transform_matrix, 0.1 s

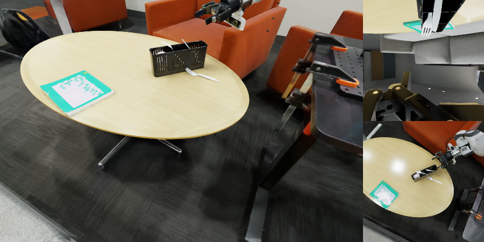R 625 -155 214, 62 72 -33, -76 65 0, 88. Camera 332 595 442, 30 -63 -72, -89 -46 2
matrix: -0.215 -0.758 0.615 0.625 -0.245 0.652 0.718 -0.155 -0.945 0.004 -0.326 0.214; gripper: 0.088

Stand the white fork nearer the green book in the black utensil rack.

matrix: -0.211 -0.760 0.615 0.626 -0.245 0.650 0.719 -0.154 -0.946 0.001 -0.323 0.212
